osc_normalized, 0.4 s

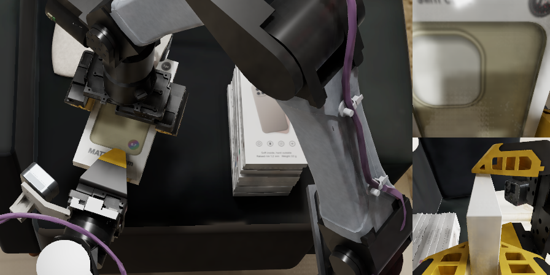R -255 390 226, 38 93 0, 2 0 100, 15. L -237 454 227, 0 0 -100, 93 -36 0, 85. Camera -276 10 1229, 13 37 -92, 99 -9 10

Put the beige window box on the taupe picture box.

[0.007, 0.003, 0.000, -0.001, -0.007, -0.007, 1.00, 0.007, -0.006, 0.000, -0.014, 0.000, -0.001, -0.66]
